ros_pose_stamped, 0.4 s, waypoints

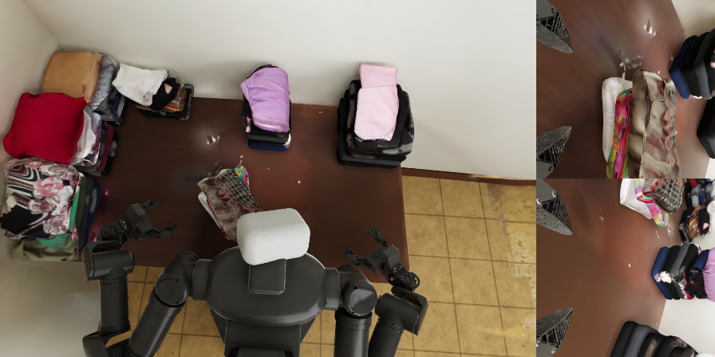R 195 -314 132, 68 50 -54, 60 -80 2, 92. L 231 374 132, 50 -53 -68, -74 -67 -2, 92. Camera 1 5 1294, 32 1 -95, 6 -100 1
right_pose: {position: {x: 0.1951, y: -0.3143, z: 0.1324}, orientation: {x: -0.830, y: -0.281, z: -0.459, w: 0.144}}
right_gripper: {position: 0.0924}
left_pose: {position: {x: 0.2312, y: 0.3742, z: 0.1322}, orientation: {x: 0.837, y: -0.376, z: 0.368, w: 0.153}}
left_gripper: {position: 0.0924}

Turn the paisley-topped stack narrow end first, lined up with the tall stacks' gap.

right_pose: {position: {x: 0.1624, y: -0.2657, z: 0.0799}, orientation: {x: -0.816, y: -0.314, z: -0.454, w: 0.174}}
left_pose: {position: {x: 0.2155, y: 0.3040, z: 0.0374}, orientation: {x: 0.820, y: -0.427, z: 0.338, w: 0.176}}
